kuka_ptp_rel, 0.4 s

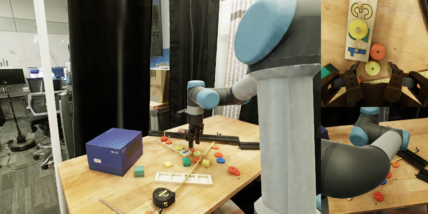R joints -214 -78 107 -120 -90 -38, 517 -183 54, 0 0 -100, 7 -100 0, 51. Camera 52 474 444, 71 -66 -25, -69 -73 -3

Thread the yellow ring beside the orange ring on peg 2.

PTP_REL {A1 -0.33, A2 -0.71, A3 1.30, A4 -0.67, A5 0.02, A6 -0.89}
GRIP(50.7)
